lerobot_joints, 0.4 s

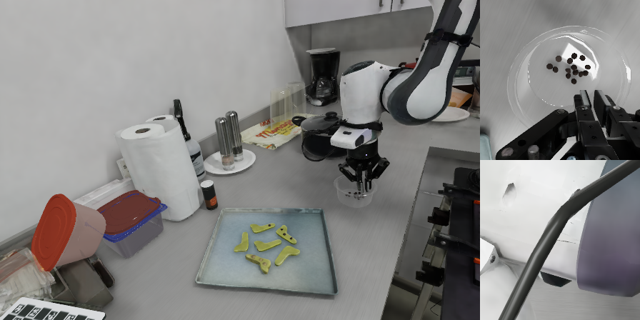R joints -43 22 29 -148 -45 156 -91, 383 -58 51, -11 -7 -99, -87 -48 13, 13. Camera 251 594 488, 60 -66 -45, -77 -62 -13
{"j1.pos": -43.4, "j2.pos": 21.9, "j3.pos": 28.8, "j4.pos": -148.3, "j5.pos": -44.9, "j6.pos": 156.4, "j7.pos": -90.7, "grip.pos": 14}

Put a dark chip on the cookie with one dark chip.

{"j1.pos": -40.9, "j2.pos": 27.3, "j3.pos": 25.1, "j4.pos": -145.2, "j5.pos": -49.4, "j6.pos": 158.9, "j7.pos": -88.0, "grip.pos": 14}
